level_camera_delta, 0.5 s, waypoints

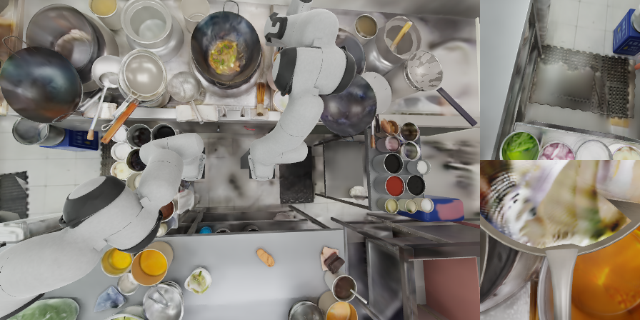R 301 813 700, 0 100 5, 100 0 -2, 11. L -761 596 -271, -24 97 4, -17 -8 98, 26. Camera 1053, 8 99 7, 100 -8 0

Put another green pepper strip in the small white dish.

R500500500500500500489 L479524752484539482502
